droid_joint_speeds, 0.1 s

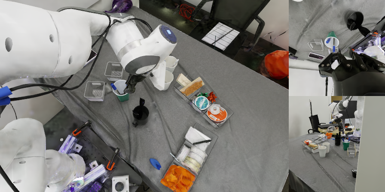R joints -35 0 28 -133 19 112 -140, 425 13 237, -26 33 -91, -85 -52 5, 36. Camera 182 -291 894, 35 29 -89, 64 -77 0

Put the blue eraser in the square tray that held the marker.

[-0.06, -0.17, -0.07, -0.14, -0.01, 0.07, -0.02, 0.57]
